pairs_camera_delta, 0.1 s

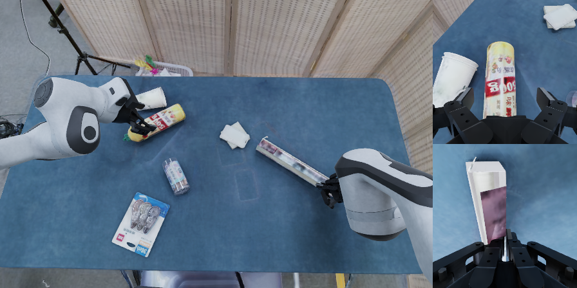R 325 127 808, -29 4 95, -57 80 -21, 3. L -224 -88 860, 46 7 88, 50 80 -33, 85. Camera 877, 0 -37 -93

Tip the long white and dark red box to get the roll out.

R: position x=-12 y=+3 z=-15 rotation rx=-3.3 ry=+2.4 rz=+8.5 grip=-3 | L: position x=+0 y=+1 z=+0 rotation rx=+0.0 ry=-0.1 rz=+0.0
